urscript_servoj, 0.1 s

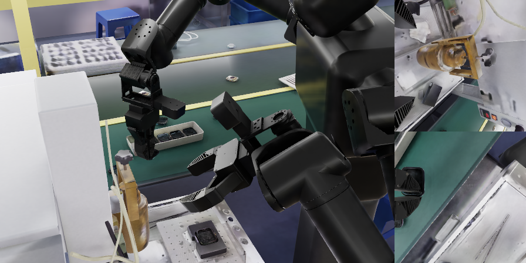R joints 66 -146 -45 -95 -12 -7 57, 465 -166 58, -1 1 -100, 55 84 0, 6. L joints 3 48 22 -154 127 62 79, 363 219 231, 80 -15 -58, -17 -99 1, 94. Camera 353 897 765, -3 -86 -51, -100 3 0
servoj([1.1437, -2.5485, -0.7813, -1.6494, -0.2107, -0.1232, 0.9894]) # right
rq_move(239) # right
servoj([0.0564, 0.8301, 0.3773, -2.6946, 2.2162, 1.0778, 1.3774]) # left
rq_move(0) # left

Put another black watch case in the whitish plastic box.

servoj([1.1445, -2.5297, -0.7715, -1.5017, -0.0398, -0.4778, 0.9438]) # right
rq_move(255) # right
